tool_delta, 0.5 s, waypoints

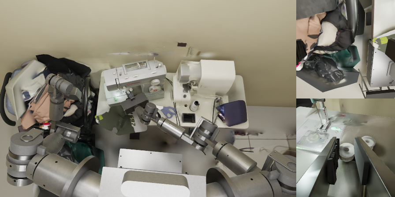R -120 1338 531, -39 50 77, 89 0 45, 18. L -458 1252 452, 2 100 1, 99 -2 -14, 96. Camera 1458, 1 94 35, 100 -1 0

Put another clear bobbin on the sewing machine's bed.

R497500509500500500496
